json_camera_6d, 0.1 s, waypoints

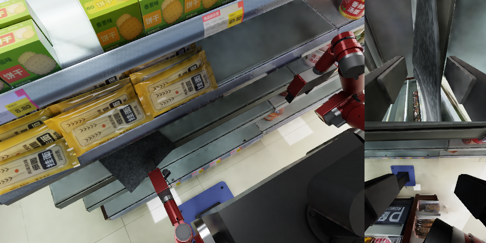R 462 -108 871, 0 44 90, 88 -42 20, 78. L -123 176 866, -46 -67 58, 11 60 79, 51. Camera 1173, 0 -42 -91
{"right": {"position": [0.462, -0.108, 0.871], "rotation": [-0.466, -0.794, 0.390, 0.885, -0.420, 0.203], "gripper": 0.078}, "left": {"position": [-0.123, 0.176, 0.866], "rotation": [0.880, -0.431, 0.202, 0.114, 0.602, 0.790], "gripper": 0.051}}

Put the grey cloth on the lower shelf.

{"right": {"position": [0.462, -0.108, 0.871], "rotation": [-0.466, -0.794, 0.390, 0.885, -0.420, 0.203], "gripper": 0.078}, "left": {"position": [-0.127, 0.168, 0.865], "rotation": [0.878, -0.436, 0.198, 0.114, 0.592, 0.798], "gripper": 0.031}}
